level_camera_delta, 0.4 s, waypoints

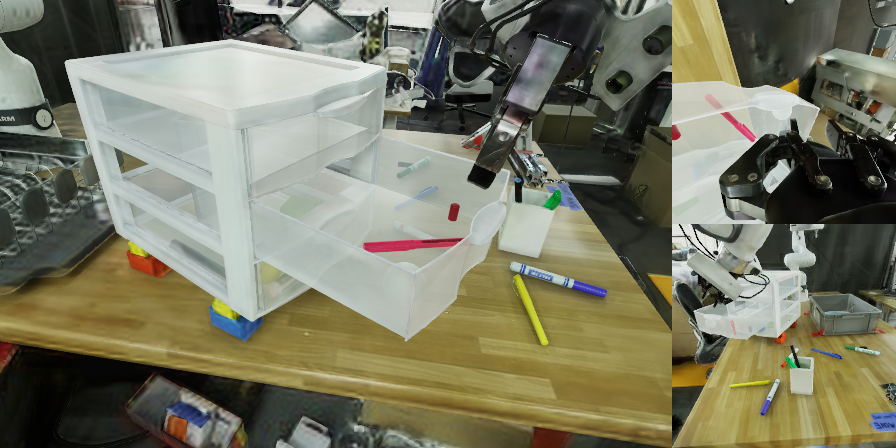R 142 149 337, -45 69 -57, -17 -69 -70, 34. Camera 415, 2 54 84, 100 -3 0

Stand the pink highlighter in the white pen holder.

R446522521554462478499
